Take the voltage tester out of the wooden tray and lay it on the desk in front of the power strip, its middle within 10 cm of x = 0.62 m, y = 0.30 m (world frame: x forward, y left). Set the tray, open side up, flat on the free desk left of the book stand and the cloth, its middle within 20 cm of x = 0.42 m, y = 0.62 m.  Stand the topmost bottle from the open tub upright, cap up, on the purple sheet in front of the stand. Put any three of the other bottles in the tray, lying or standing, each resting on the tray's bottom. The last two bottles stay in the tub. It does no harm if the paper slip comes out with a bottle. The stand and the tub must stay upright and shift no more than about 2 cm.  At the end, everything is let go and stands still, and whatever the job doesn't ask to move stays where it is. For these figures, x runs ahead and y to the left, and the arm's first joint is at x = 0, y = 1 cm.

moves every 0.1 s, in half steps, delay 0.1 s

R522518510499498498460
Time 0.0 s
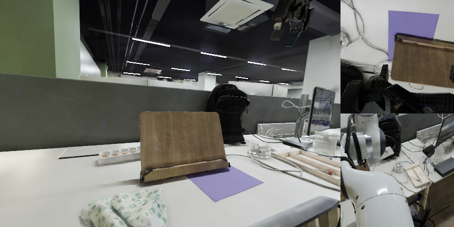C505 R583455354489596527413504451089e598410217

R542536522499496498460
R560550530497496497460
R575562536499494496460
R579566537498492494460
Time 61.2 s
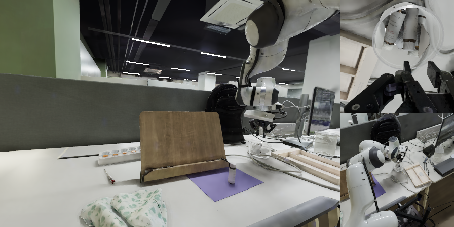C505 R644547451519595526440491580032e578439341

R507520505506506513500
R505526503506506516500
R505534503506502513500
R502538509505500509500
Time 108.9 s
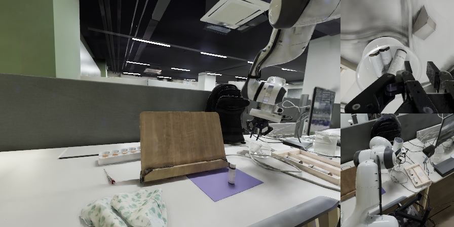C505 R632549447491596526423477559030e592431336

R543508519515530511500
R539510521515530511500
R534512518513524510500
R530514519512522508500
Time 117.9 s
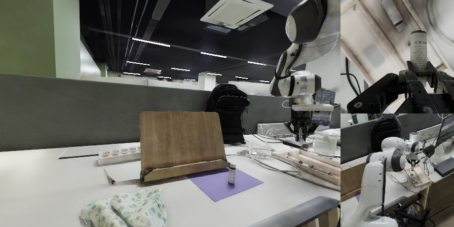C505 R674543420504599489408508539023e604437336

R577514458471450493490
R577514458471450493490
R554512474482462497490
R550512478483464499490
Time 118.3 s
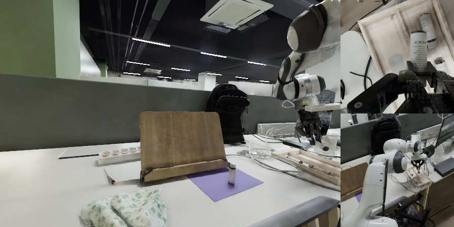C505 R686544410514595473403518514023e607442337

R544510481483466499490
R543510479483466499490
R535510486487474500490
R531510490490476501490
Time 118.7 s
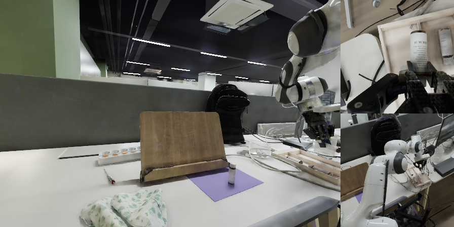C505 R692545405520592467402521498023e608444337

R528510492491478502490
R525508495491480502490
R523510496493482501490
R521510497494482502490
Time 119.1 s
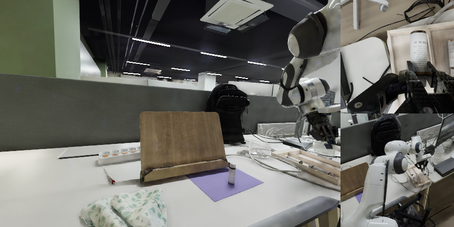C505 R696545402524590464403522490023e608445338

R520510499494482502490
R520510499494482502490
R517510501497486503490
R512510505497488503490
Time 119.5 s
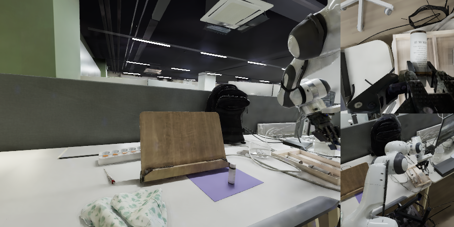C505 R698545400526588462404522484023e609446338

R509512508500490503490
R506510510501492504490
R506510510501492504490
R505510512501492504490
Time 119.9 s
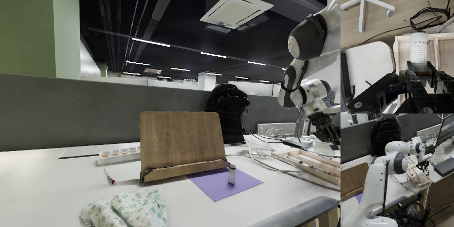C505 R699545400527588461404522483023e609446338

R505510512503494503490
R503510510
R502508509
R499506508
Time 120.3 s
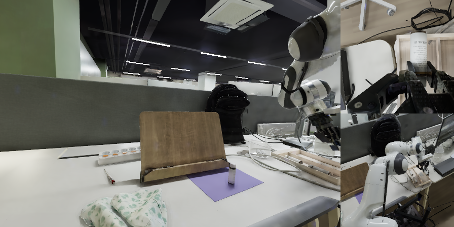C505 R700546400527588461404521480023e609447338

R498504507
R495502504
R496500501
hold
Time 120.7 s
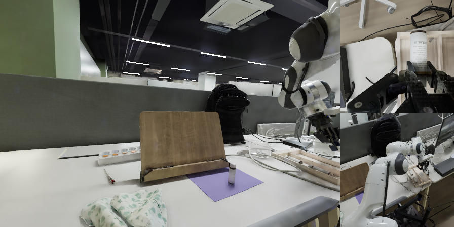C505 R700547401527589462404521480023e610448338

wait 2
R497498497
R497498497
R497498497
R497498497
R497498497
R501526502502500499490
R507552508502500496490
R505576506
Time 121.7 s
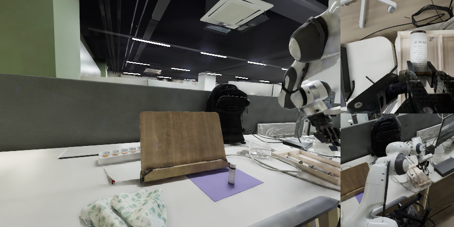C505 R700547401527589463404521479023e610448338

R505588503499500496490
R505574503
R507562505
R508550509
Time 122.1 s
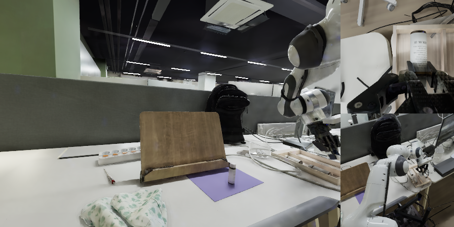C505 R700558401528588463405521478023e610453339

R510532512
R510532512
R510532512
R508532512
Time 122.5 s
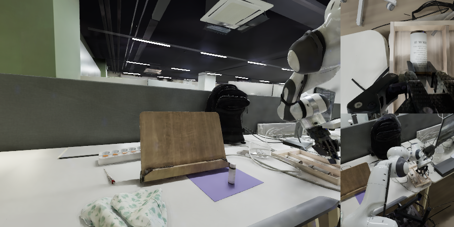C505 R700562400528588463405521478023e611456339

R508528512
R508528512
R508526512
R506524510
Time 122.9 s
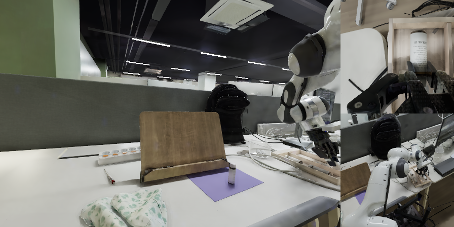C505 R700565401528588463405521478023e612458340

R502518506499502498490
R498512501496502501490
R498510501
R498508501
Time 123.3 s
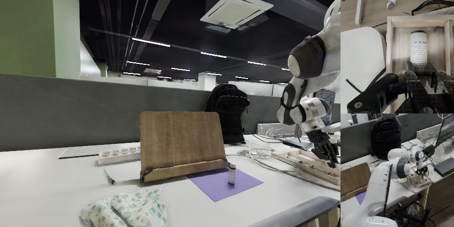C505 R700567401528588462405521478023e612459340

R500506500
R501506502497502500514
R501506502497502500510
R501506502497502500510
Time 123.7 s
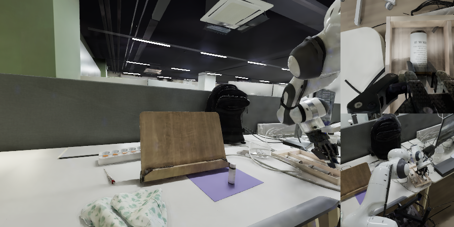C505 R700567400528588462405521478026e612460340

R501504504
R501504504
hold
hold
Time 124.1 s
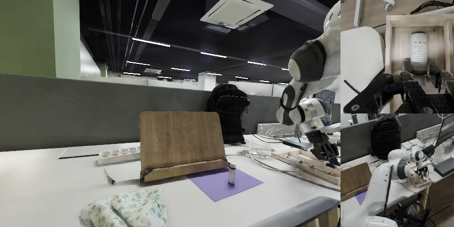C505 R700568401528588461405520478033e613462340

hold
hold
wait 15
R492470491497500503500
R486442483494500505500
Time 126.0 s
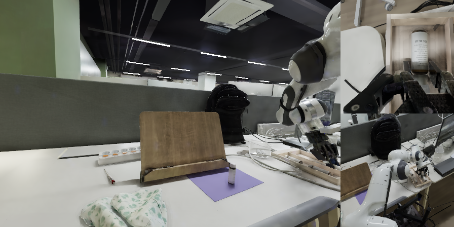C505 R700568401528588461404520479033e613462340

R483424496502498506494
R484418511514496504494
R466434521528492511500
R448454526540488516500
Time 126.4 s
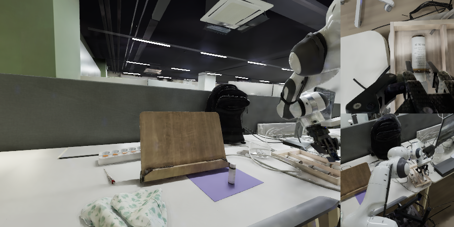C505 R699559402526589463404520481027e612455339

R437474522541486520500
R435482513538488520500
R441486508533488517500
R456490504525490513500
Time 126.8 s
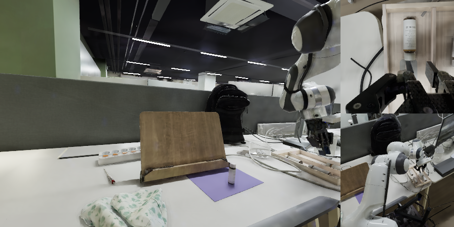C505 R693555408521596481403517481027e610442336

R464490502522490510500
R471490503521490509500
R475490505519490507500
R478490505519490507500
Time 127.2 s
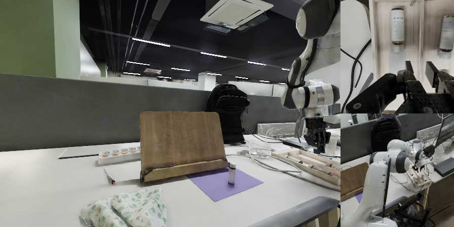C505 R688554409516598491403514481027e609435333

R480490507518490506500
R482488507518492506500
R488490505514492504500
R494490502510492502500
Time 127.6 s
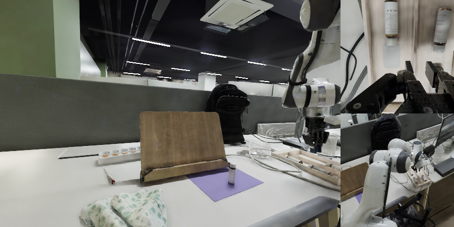C505 R685554410513599499403512481027e609432330

R498492501507492502500
R500494500506494500500
R503494500506494500500
R503494500504494499500
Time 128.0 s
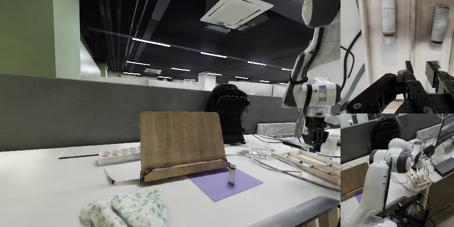C505 R684553410512599501403512480027e610430329

R503494500503494500500
R502496499
hold
hold
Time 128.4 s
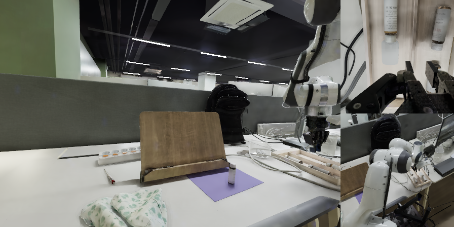C505 R684552410512599502403512478027e610430329

hold
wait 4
R509526508503502497500
R516550515505502496500
R516552513505502496500
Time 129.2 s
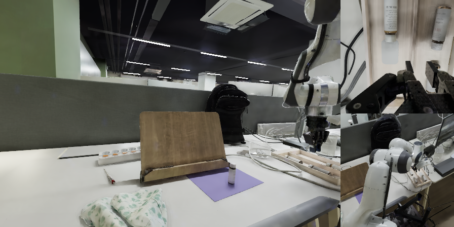C505 R684553410512599503403512478027e610430329

R516562513
R516564513
R516562513
R519558516
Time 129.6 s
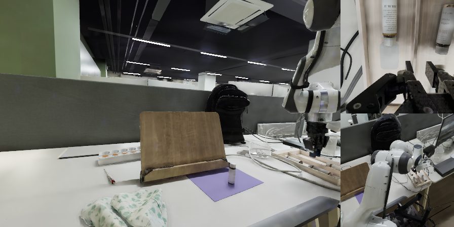C505 R685560410513599504403513479027e612433330

R518544518
R520538520
R518534521
R517534520
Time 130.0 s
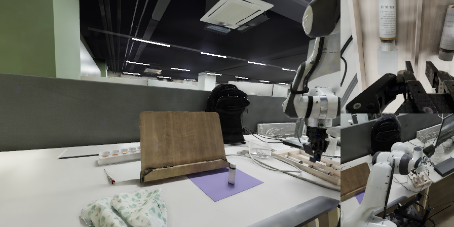C505 R685565410513599504403514479027e613436331

R517534520
R516530518
R512524514498500501500
R507520508
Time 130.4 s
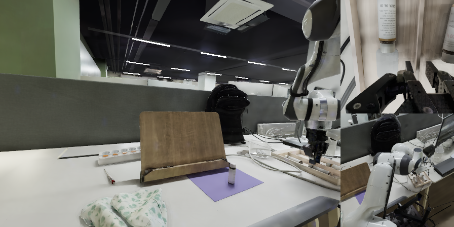C505 R686568410513599504403513479027e613438332

R505516506497500503500
R505514506
R507514508
R507514508
R507514508
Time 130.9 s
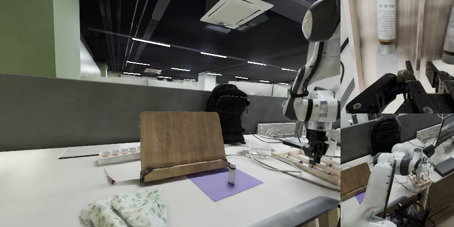C505 R686568410513599504403513479027e614439332

R507514508496500501474
R507510508497500500474
R505506506499500498477
R503502503500500500486
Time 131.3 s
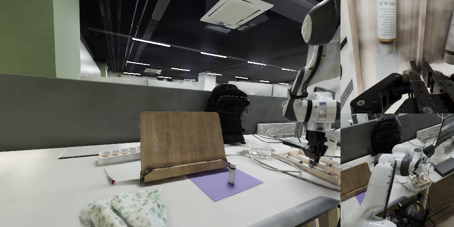C505 R686570411512599503403512479010e614441333

R502498499500500500495
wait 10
R498488491498500501496
R496478483496500501496
R499464477
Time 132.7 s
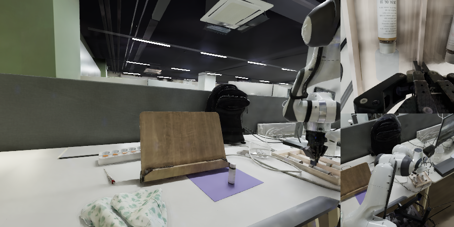C505 R687570411512599503403512479005e615441333

R502450472
R507436468
R506428464
R500418457495500507496
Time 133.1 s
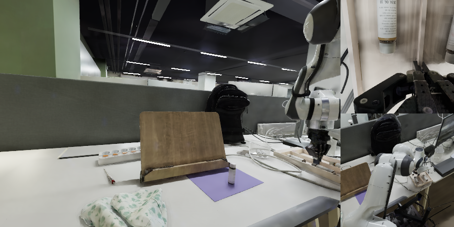C505 R689567409511599502403512479005e615439332

R494410453493500514496
R485402449491500521496
R478396450492500525496
R461406457497498518496
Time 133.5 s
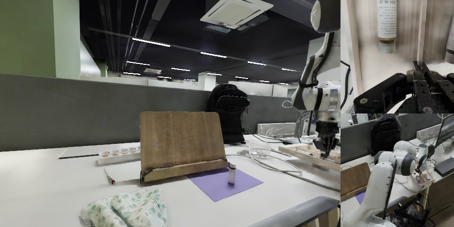C505 R690557403505600498402505479005e615433328

R446418465503498510496
R429440466504498505496
R419456464
R425464464
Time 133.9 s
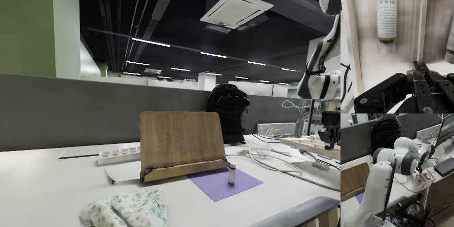C505 R686547398499600498402499479005e614425323

R441470471
R451472476
R459474480
R464476483
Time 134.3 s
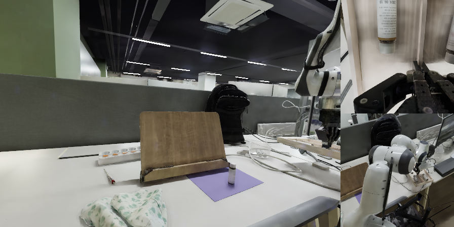C505 R679545395498600498402498478005e611419320

R467476483
R470476486503502495496
R470474486503502495496
R470474486503502495496
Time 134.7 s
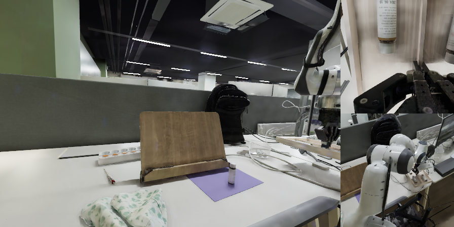C505 R676544393498600498403497478005e609417318

R475476490
R481478493
R486480493502504496496
R489480496502504496496
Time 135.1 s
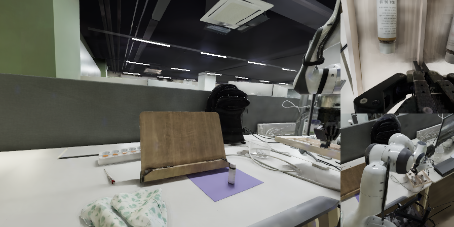C505 R674543392498600498403498477005e608415317

R490482498502504496496
R490482498
R495486497
R499492496
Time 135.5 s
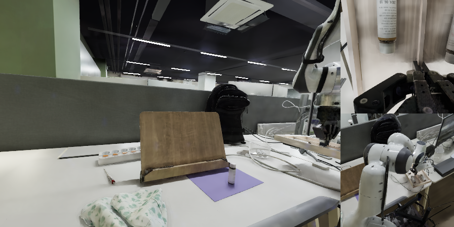C505 R672542392499600500402499479005e607413316

R503498495
R507502496
R507504499
R506504500
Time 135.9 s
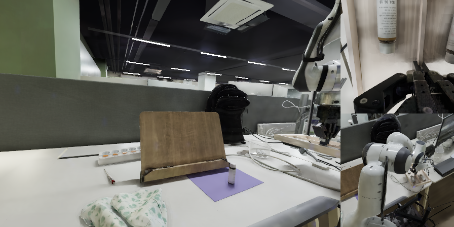C505 R672541391499600500402499479005e606412315

R503504503
R503504503
R503504503
R503504503
R503504503
R503504503
R474504494
R446502486
R425502477
R406494467500498500496
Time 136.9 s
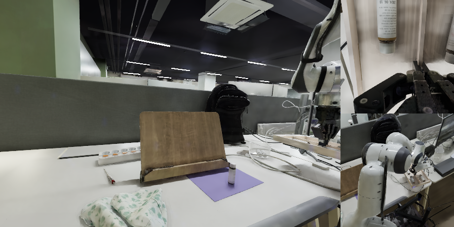C505 R669542391500600499402500479005e604412315

R398484458
R397478454
R397476451
R396476449503498500496
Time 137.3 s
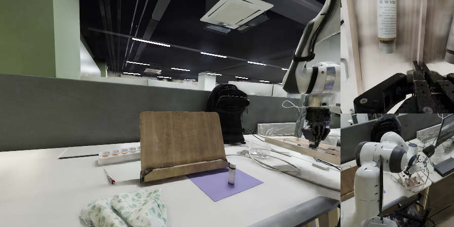C505 R656543388500600498402500478005e599408313

R397478451
R397480451
R396480452
R397480454503498500496
